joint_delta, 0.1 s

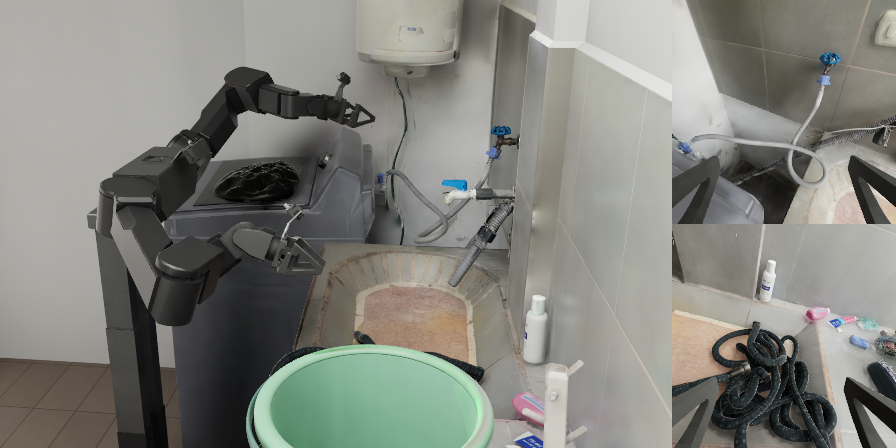R joints -79 55 99 -139 -30 -77 61, 539 -227 225, 94 -1 -34, 9 -96 27, 99. L joints 150 -63 -134 119 119 77 -12, 563 453 410, 82 50 -26, 52 -85 0, 99. Torso joints 32. Base. Camera 767 -1619 834, -13 93 -34, 99 14 0

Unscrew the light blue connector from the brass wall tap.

R500500500500500500500499 B510498500
